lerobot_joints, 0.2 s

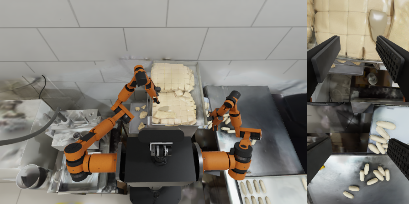R joints 143 -54 -103 -115 73 145 -41, 311 -388 353, 4 2 -100, 100 1 4, 72. L joints -145 -115 129 -94 -42 126 9, 440 -13 505, 1 -33 -94, -100 -7 2, 51. Camera -148 37 1492, 50 -2 -87, -2 -100 1
{"right_j1.pos": 143.5, "right_j2.pos": -54.4, "right_j3.pos": -103.0, "right_j4.pos": -115.4, "right_j5.pos": 73.2, "right_j6.pos": 145.5, "right_j7.pos": -41.5, "right_grip.pos": 100, "left_j1.pos": -144.6, "left_j2.pos": -114.8, "left_j3.pos": 129.4, "left_j4.pos": -94.3, "left_j5.pos": -41.9, "left_j6.pos": 126.5, "left_j7.pos": 8.6, "left_grip.pos": 70}

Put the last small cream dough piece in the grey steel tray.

{"right_j1.pos": 143.3, "right_j2.pos": -54.0, "right_j3.pos": -102.8, "right_j4.pos": -115.5, "right_j5.pos": 73.3, "right_j6.pos": 145.4, "right_j7.pos": -41.7, "right_grip.pos": 100, "left_j1.pos": -144.7, "left_j2.pos": -115.6, "left_j3.pos": 133.5, "left_j4.pos": -92.4, "left_j5.pos": -46.7, "left_j6.pos": 121.5, "left_j7.pos": 14.5, "left_grip.pos": 72}
